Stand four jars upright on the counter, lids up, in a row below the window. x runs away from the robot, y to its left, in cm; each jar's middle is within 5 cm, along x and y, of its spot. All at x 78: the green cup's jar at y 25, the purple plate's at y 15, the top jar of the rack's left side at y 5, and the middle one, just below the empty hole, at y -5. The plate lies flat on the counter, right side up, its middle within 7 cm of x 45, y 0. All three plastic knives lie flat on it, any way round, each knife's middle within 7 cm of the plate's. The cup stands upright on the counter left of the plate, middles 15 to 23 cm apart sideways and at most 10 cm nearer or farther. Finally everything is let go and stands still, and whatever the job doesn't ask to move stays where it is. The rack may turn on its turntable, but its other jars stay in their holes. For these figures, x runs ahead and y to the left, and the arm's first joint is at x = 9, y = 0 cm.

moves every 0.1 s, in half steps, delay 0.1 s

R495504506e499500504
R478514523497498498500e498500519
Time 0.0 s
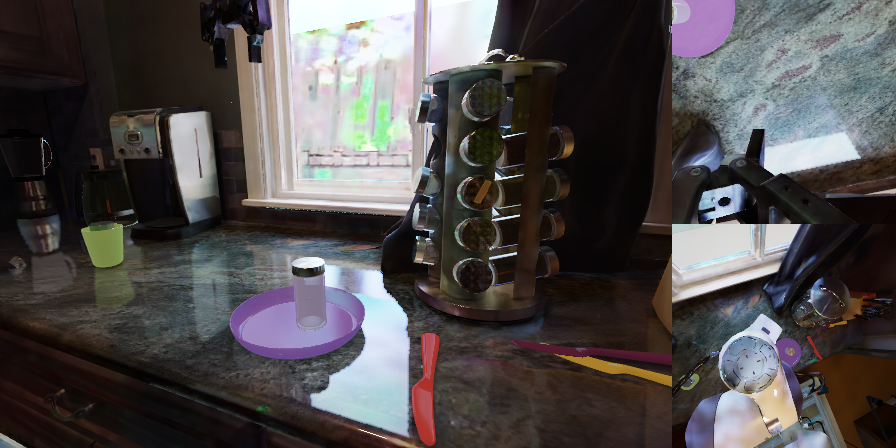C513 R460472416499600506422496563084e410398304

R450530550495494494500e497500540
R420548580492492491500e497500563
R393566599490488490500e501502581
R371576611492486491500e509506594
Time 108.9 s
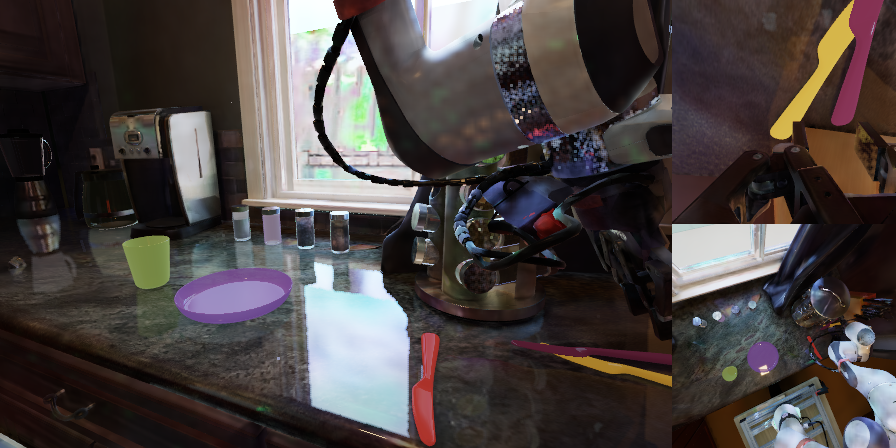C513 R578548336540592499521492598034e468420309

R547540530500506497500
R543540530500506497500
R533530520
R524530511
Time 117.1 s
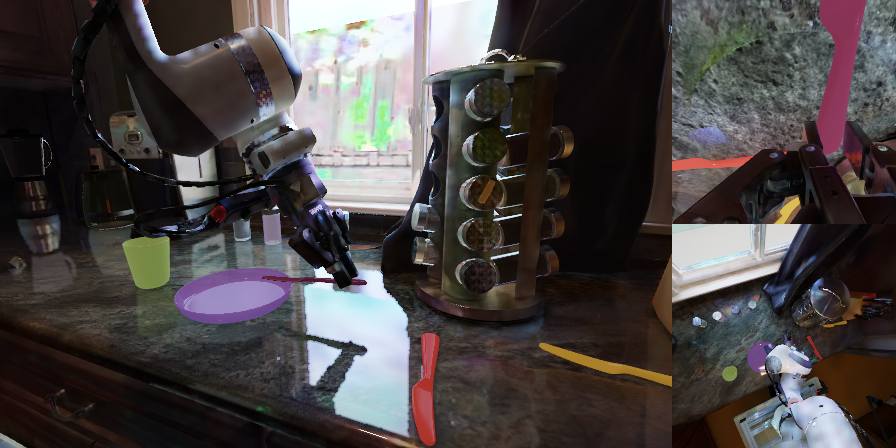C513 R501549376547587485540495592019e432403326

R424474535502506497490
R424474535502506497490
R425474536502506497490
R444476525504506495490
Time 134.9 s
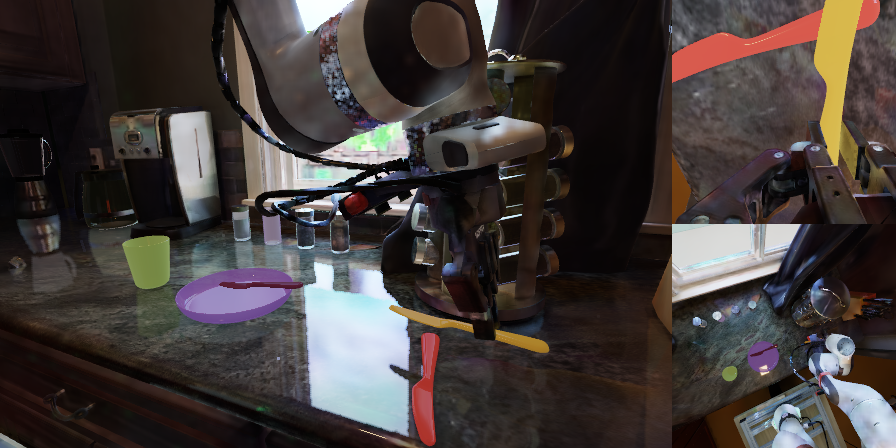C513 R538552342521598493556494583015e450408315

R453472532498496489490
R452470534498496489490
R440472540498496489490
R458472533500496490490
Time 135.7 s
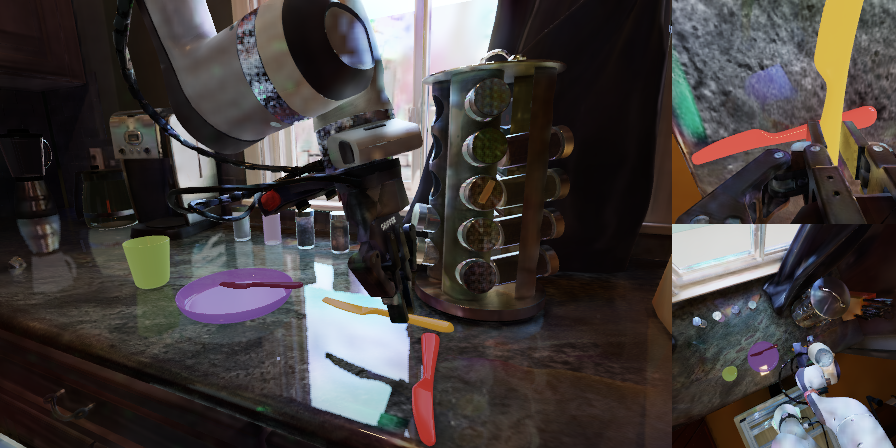C513 R515551351523597492553495585015e437403317

R458472546500496490490
R454472548500494490490
R445472556498494489490
R461474546498496489490
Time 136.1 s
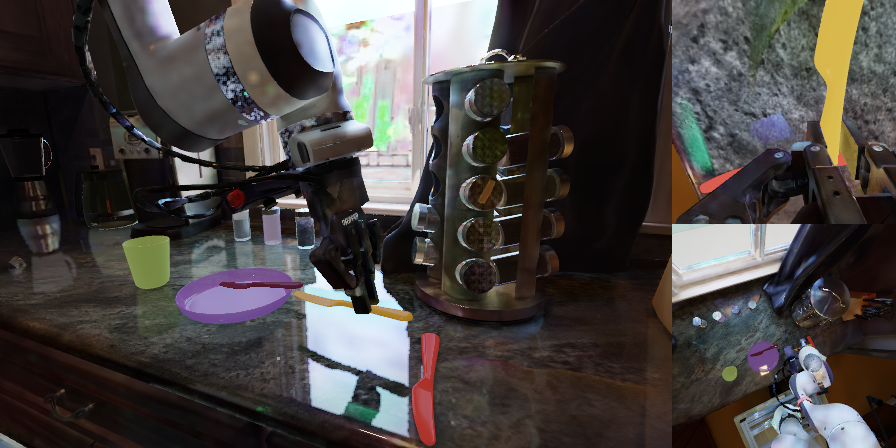C513 R505551357524597492551494586015e432401317

R460472547498496489490
R458472549498496489490
R449472557497494490490
R442472564497494490490
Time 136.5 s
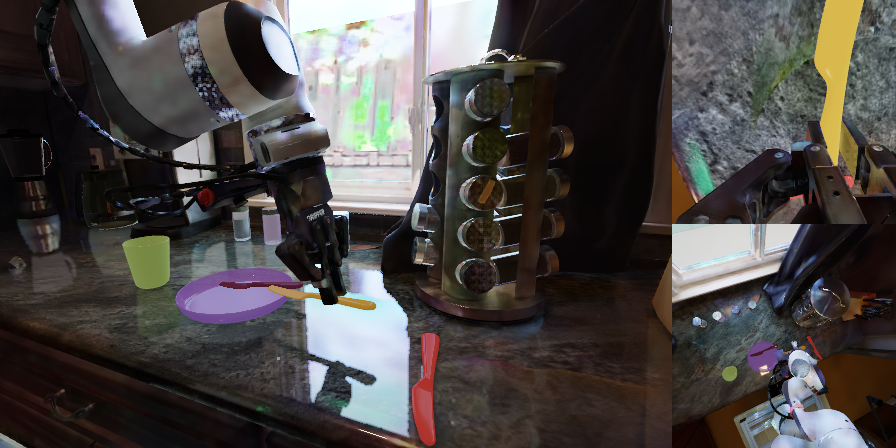C513 R497550363525596493550493586015e428401318

R438472566498496489490
R447474560498496489490
R444474561500498490490
R443474562499498492490
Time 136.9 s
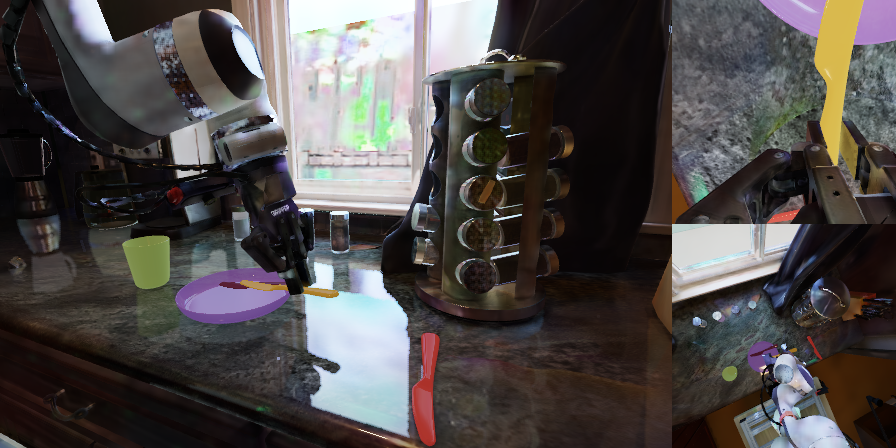C513 R484550371528596492547494588015e422400319

R456474555499498492490
R455474559500498493490
R451474561502498491490
R467476550502498491490
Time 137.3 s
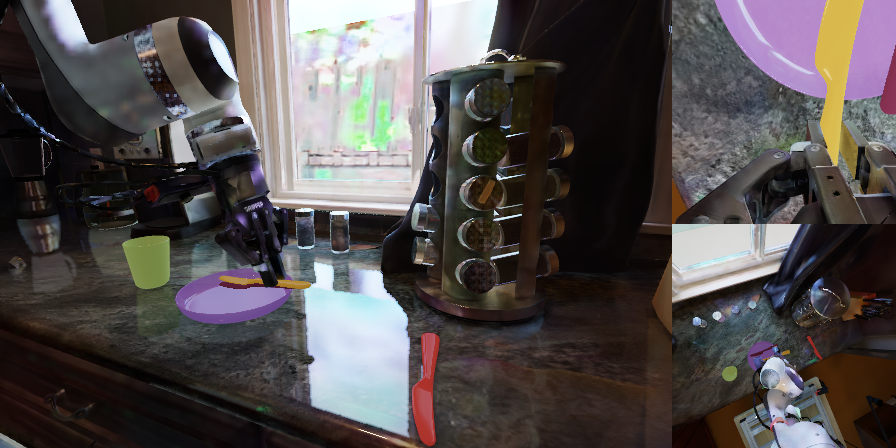C513 R475549377529595491546495589015e418400320

R467482550502498491490
R471488548500498493490
R480488543502498494490
R489500542502498494490
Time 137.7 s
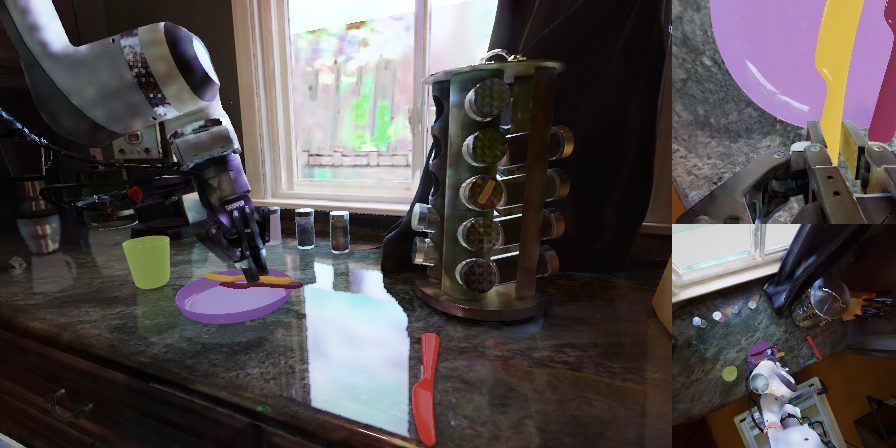C513 R468549381530595491545494589015e416400320

R496510539
R501514536
R505518536
R511516538
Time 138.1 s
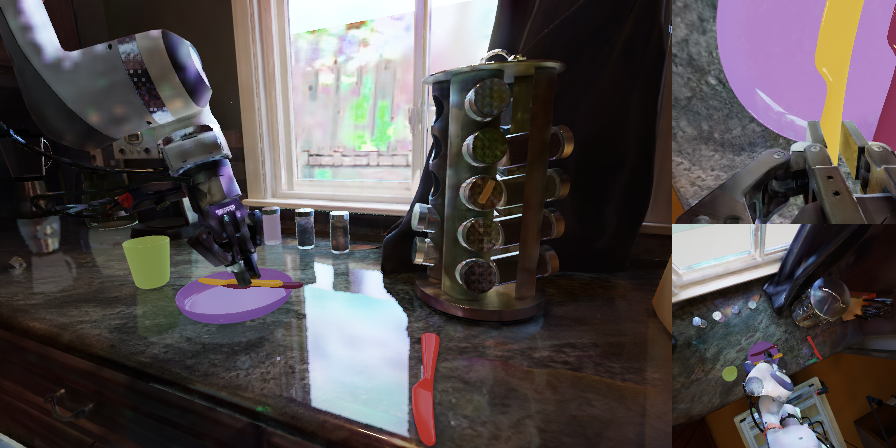C513 R465551381532594491544494589015e417400322

R516516539
R517514540
R518514539
R518514539
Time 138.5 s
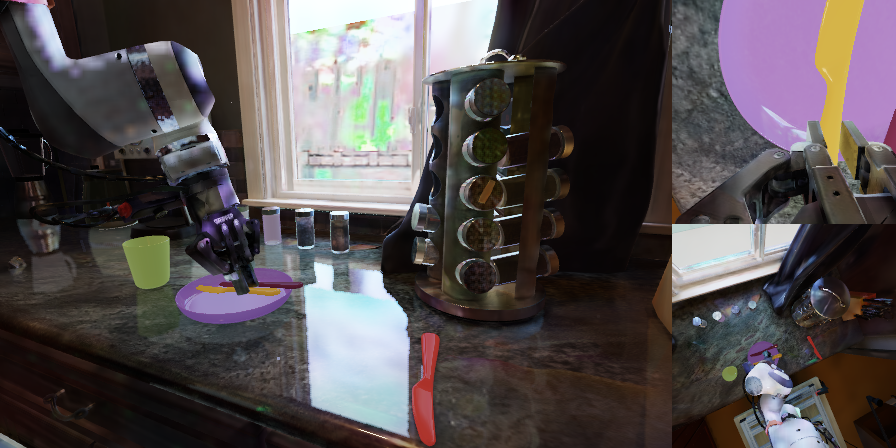C513 R464554381532594490544494590015e421401324

R520512537
R520506537
R520500537
R522496537
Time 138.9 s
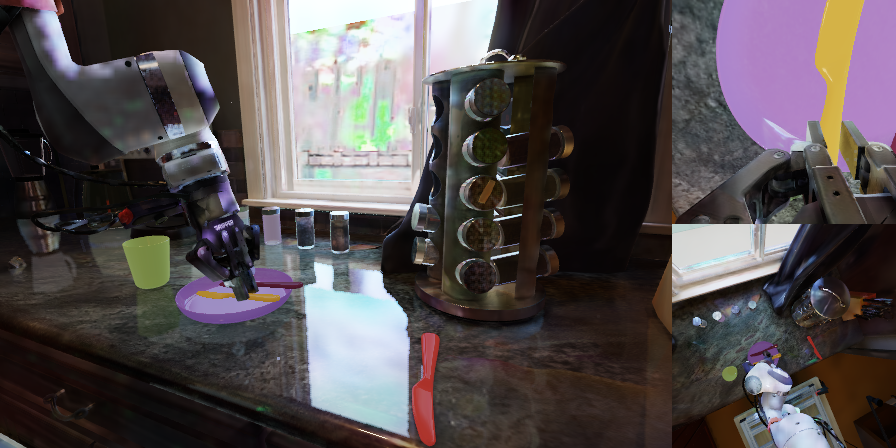C513 R464557381531594490544495590015e424401325

R522494537
R521494536
R518496529
R512500517
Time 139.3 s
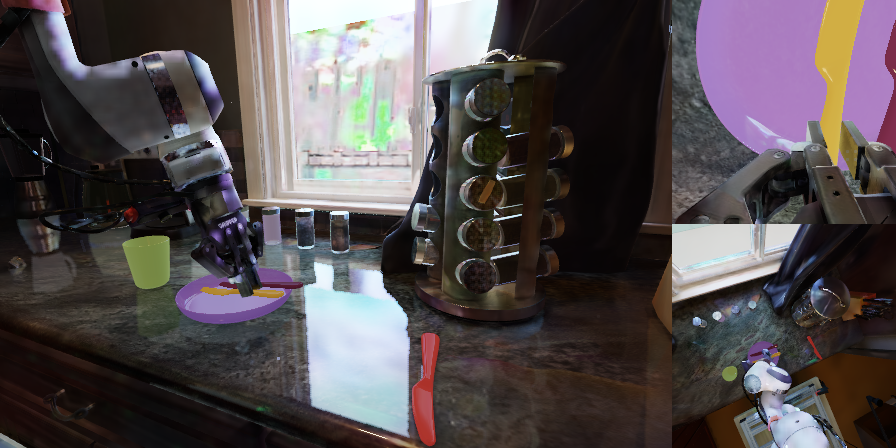C513 R465556384532594492544493590015e425402326

R507502508
hold
hold
hold
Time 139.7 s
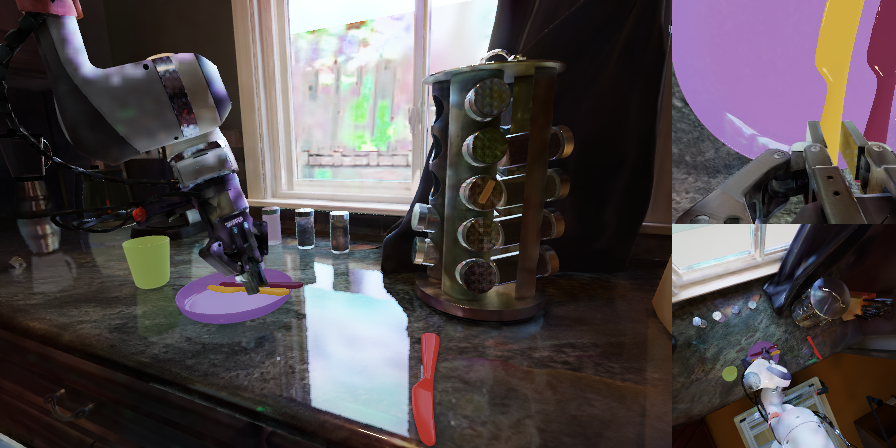C513 R467556386532594492544493590015e427402327

hold
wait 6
R498496499500500500514
R498496499500500500509
R500496497500500500509
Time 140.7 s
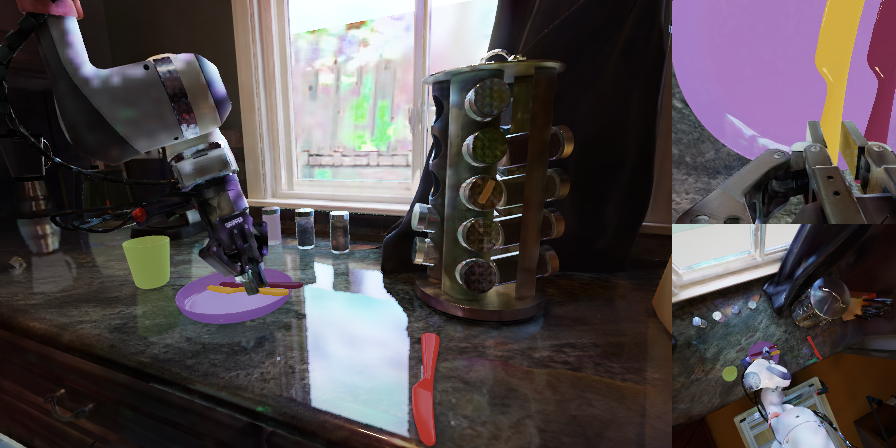C513 R467557386532594492544493590018e427402327

R500494497
R500476497
R498458496
R505440494
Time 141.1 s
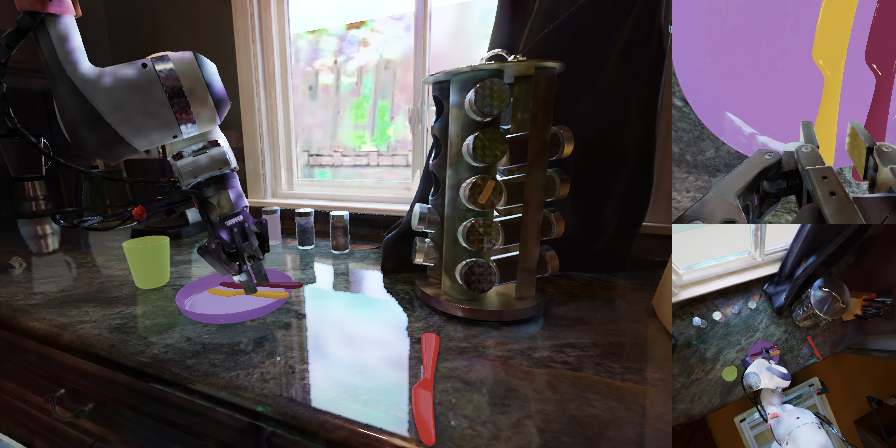C513 R467555386532594492544493589023e425402326

R511426486
R524436475498480499500
R534448465497464500500
R545470454495452504500
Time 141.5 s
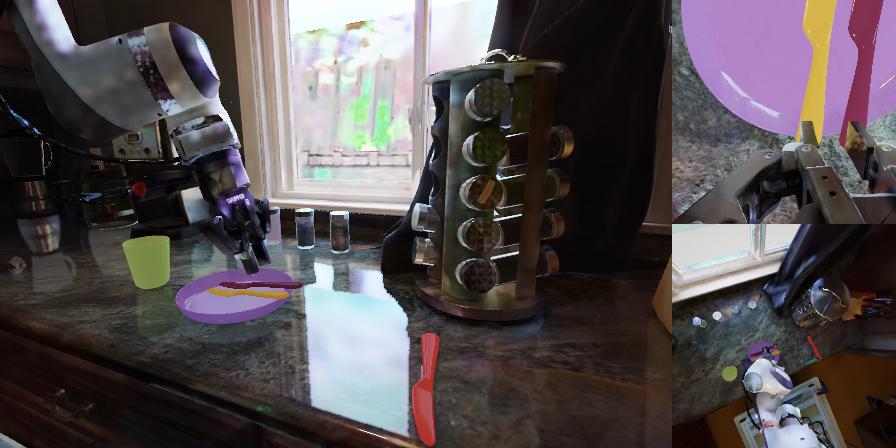C513 R469547386532594493541493591023e416400320

R550488450497446508500
R553498450496444509500
R556504449496444509500
R559504452496442509500
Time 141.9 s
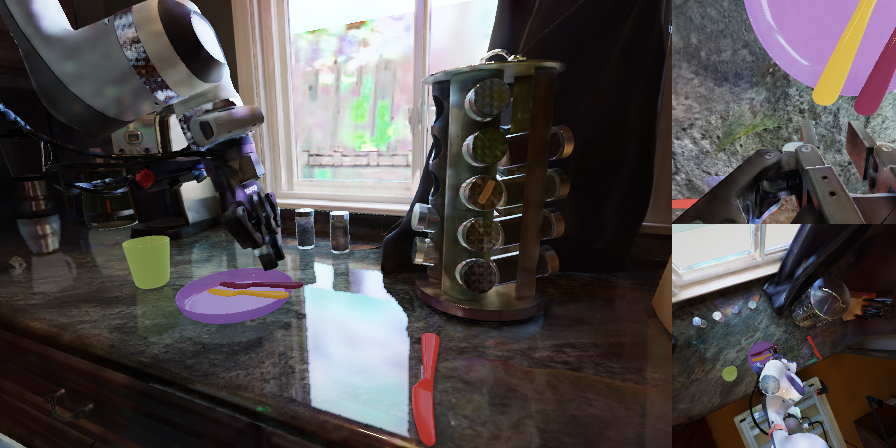C513 R477544378531595497517497599023e413399315

R562504451497442508500
R564504451497442508500
R563506453497442508500
R562508454497442508500
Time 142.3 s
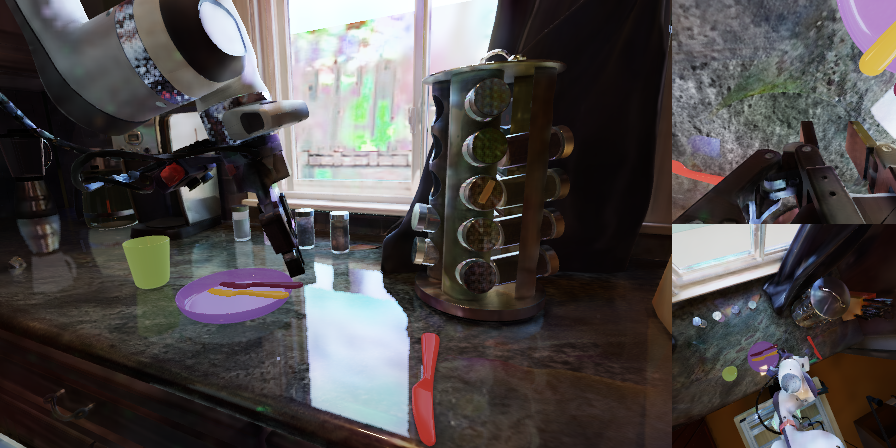C513 R486543370528596503488501599023e416399312

R560510457496442509500
R558514459496442509500
R561514459496442509500
R568514459497442508500
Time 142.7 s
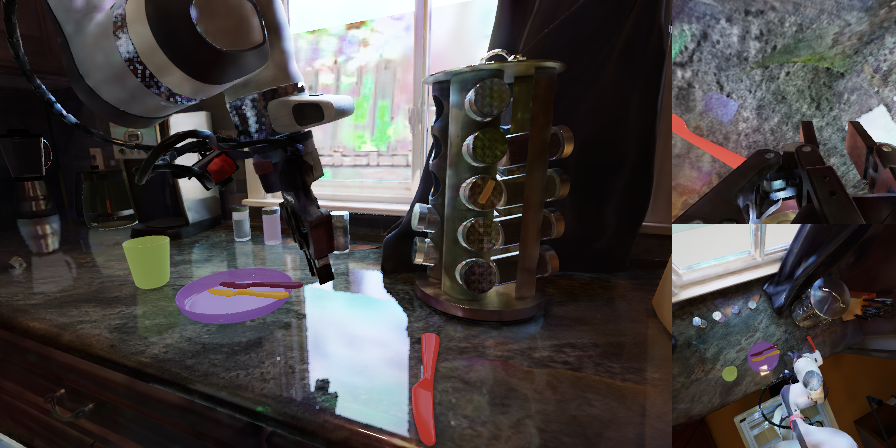C513 R494543362521597508460501592023e419399308

R574512458495440506500
R578512456494440505500
R580512453491442506500
R582512451489442504500
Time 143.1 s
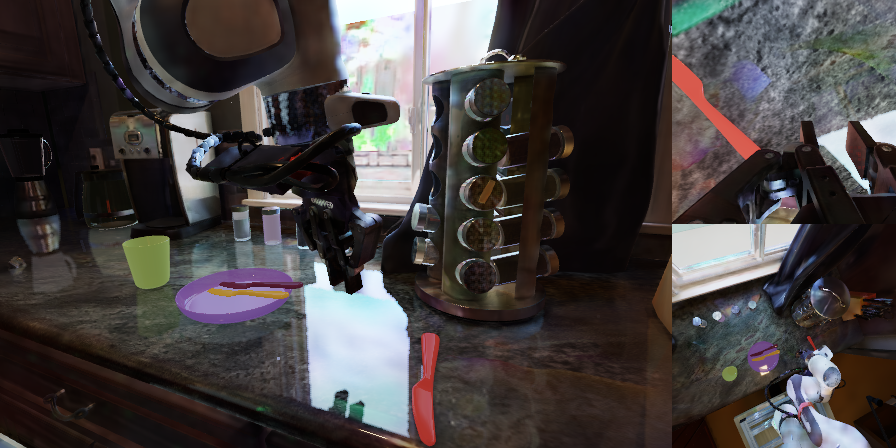C513 R502543356514598513435499576023e424399306

R584510451489442504500
R568510463490458503500
R565510464492462501500
R561510466492464501500
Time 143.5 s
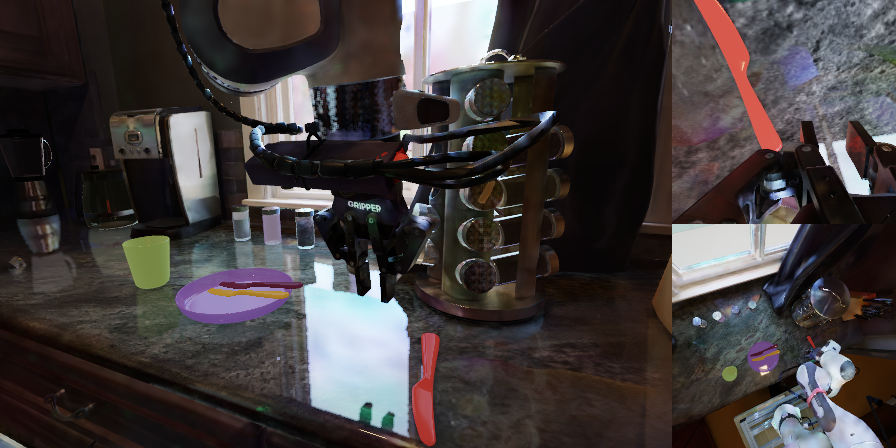C513 R510544350508599514418499557023e428400308

R559510465492464501500
R553508470492474501500
R549508472492478501500
R545508474493480500500
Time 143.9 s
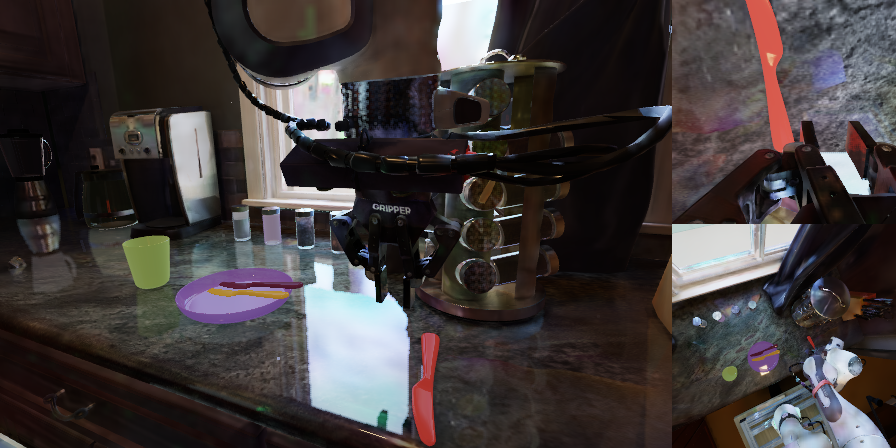C513 R514544346505599514410498544023e431401311

R545508474493482500500
R543508472493484500500
R542508471494486501500
R542506471494486501500
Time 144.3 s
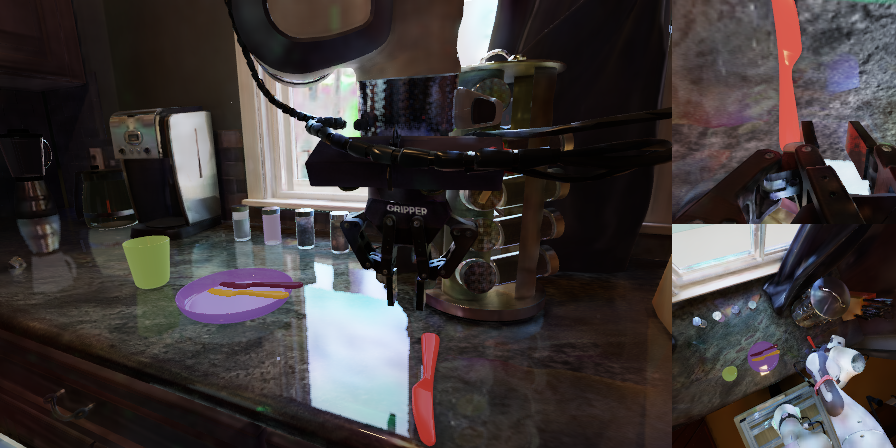C513 R517544345503599513406499535023e432401313

R543506470494486501500
R539506472494490501500
R534506475496494499500
R530508477496496499500
